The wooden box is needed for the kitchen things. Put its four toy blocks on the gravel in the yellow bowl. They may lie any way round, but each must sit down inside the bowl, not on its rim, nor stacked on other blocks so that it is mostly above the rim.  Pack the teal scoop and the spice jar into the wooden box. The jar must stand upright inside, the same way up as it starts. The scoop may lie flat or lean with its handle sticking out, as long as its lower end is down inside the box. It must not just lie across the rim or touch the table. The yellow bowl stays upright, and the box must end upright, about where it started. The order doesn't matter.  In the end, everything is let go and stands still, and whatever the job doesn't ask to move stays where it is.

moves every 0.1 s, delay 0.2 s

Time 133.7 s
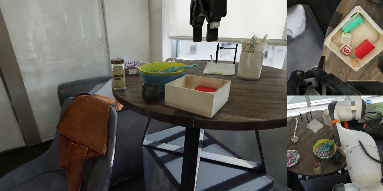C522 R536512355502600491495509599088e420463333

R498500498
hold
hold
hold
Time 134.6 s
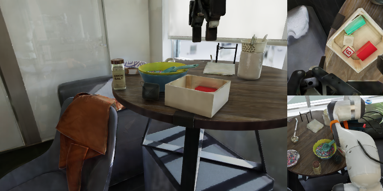C522 R535513354501599489495511599077e421464333

R503536501502502500478
R503536502503503499487
R502535502503503499500
R501535502504503499500
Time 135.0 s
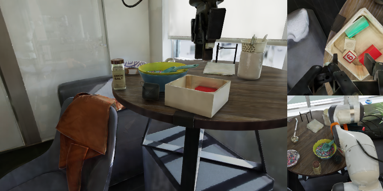C522 R536521353498599488495512599048e422465334

R501535503504503499500
R501535503504503499500
R500535503504503499500
R500533504504502498500
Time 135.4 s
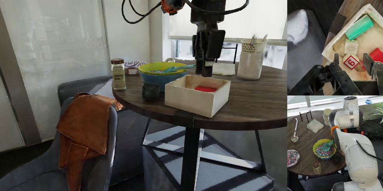C522 R536531353497599487496512599046e422465334

R499529504504502498500
R499520503504502498500
R498517503504502498500
R499514503504502498500
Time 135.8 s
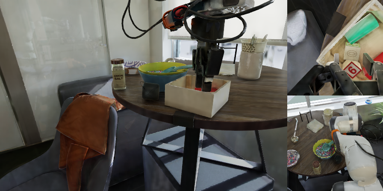C522 R537540353496599487496513599046e423466334

R499514503504502498500
R499514503504502498500
R499514503504502498500
R500514503504502497500
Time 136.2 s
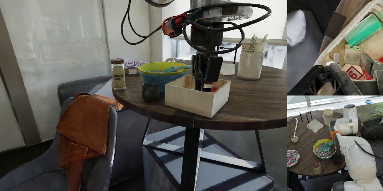C522 R536544353496599487496513599046e423466334

R500514503504502497500
R499511503504502498500
R499508503504503498500
R499505503504503498500
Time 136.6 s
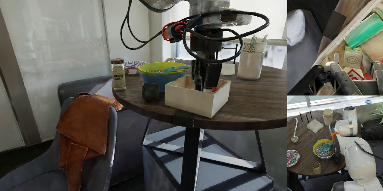C522 R537547353496599487496512599046e423466334

R500504503504502498500
R500503503504502498500
R500503503504502498500
R499503504504502498500
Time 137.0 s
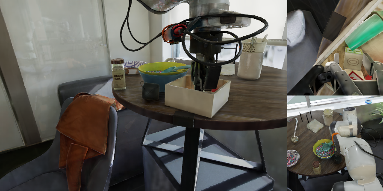C522 R537547353497599488496512599046e423466334

R497501503503501499500
R496498502
R495497502
R496498501
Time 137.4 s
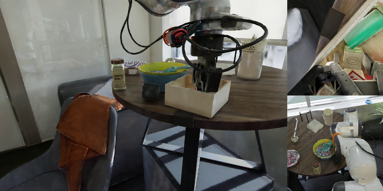C522 R537549354498600490498510600046e423466333

R498499501
hold
hold
hold
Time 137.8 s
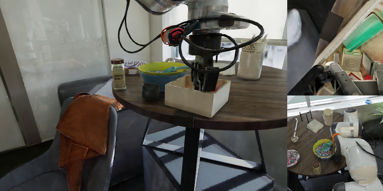C522 R536548354498600491498509600046e422465333

R501499500500500500460
R501498500500500500460
R501497500500500500460
R501496500500500500467
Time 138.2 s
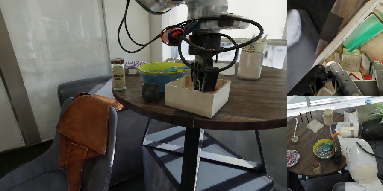C522 R536548354498600491498509600039e422465333

R501487500500500500471
R501477500500500500471
R501462500500500500471
R500451500
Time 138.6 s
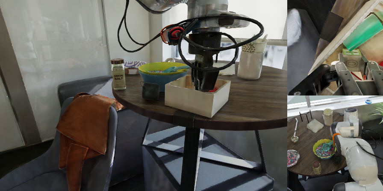C522 R536546354499600491498509600030e421464333

R498450500
R498454500
R499471500
R500485500499500503490
